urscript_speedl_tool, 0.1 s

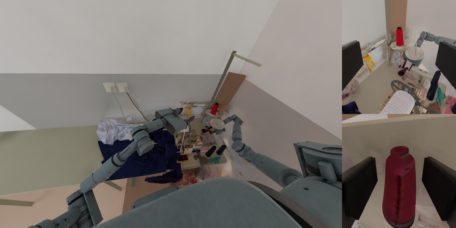R 486 854 635, -33 93 16, 3 18 -98, 52. L 118 393 411, 74 25 62, 64 -1 -77, 85. Base. Head -19 45. Camera 880, 4 69 72, 100 -6 0

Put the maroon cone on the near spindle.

speedl(in_tool([-0.066, -0.001, 0.025, -0.02, -0.34, 0.04]), a=5) # right
rq_move(126) # right
speedl(in_tool([0.000, 0.000, 0.000, 0.00, 0.00, 0.00]), a=5) # left
rq_move(7) # left
set_base([0.000, 0.000, 0.00])
set_head([0.00, 0.00])
